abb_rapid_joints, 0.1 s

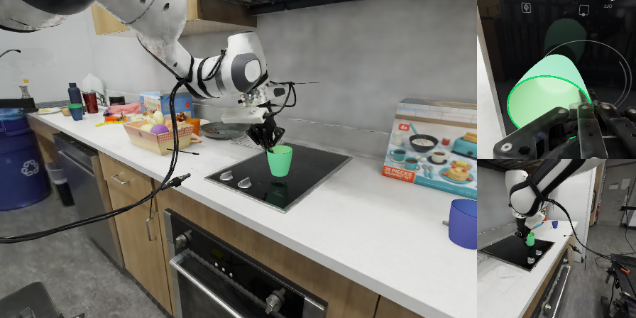R joints 10 39 -6 -82 -6 135 7, 786 38 78, 25 -12 -96, -1 99 -13, 4. Camera 159 -368 350, 71 60 -37, 65 -76 -1
MoveAbsJ [9.6,39.3,-6.5,-82.0,-6.0,135.1,7.3], vmax, fine, tool0;
g_MoveTo 4.0;

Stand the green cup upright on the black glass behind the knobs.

MoveAbsJ [9.2,42.5,-6.0,-79.0,-5.4,134.9,7.2], vmax, fine, tool0;
g_MoveTo 0.0;
